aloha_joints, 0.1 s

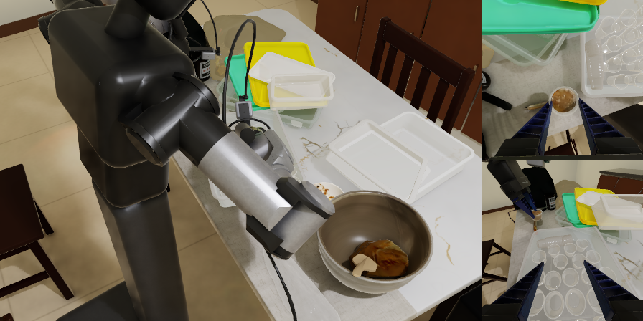R joints -28 -64 59 -133 -21 24 -64, 295 -5 117, 40 79 -47, 89 -46 0, 80. L joints -28 90 -40 -135 66 56 53, 297 245 102, 28 -22 -94, -41 -91 9, 52. Camera -289 -807 978, 42 58 -70, 81 -59 -1
[-0.481, 1.575, -0.698, -2.357, 1.152, 0.970, 0.925, 0.50, -0.487, -1.124, 1.037, -2.327, -0.370, 0.414, -1.121, 0.77]

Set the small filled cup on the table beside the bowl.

[-0.481, 1.575, -0.698, -2.357, 1.152, 0.970, 0.925, 0.48, -0.451, -1.050, 1.048, -2.299, -0.317, 0.398, -1.139, 0.78]
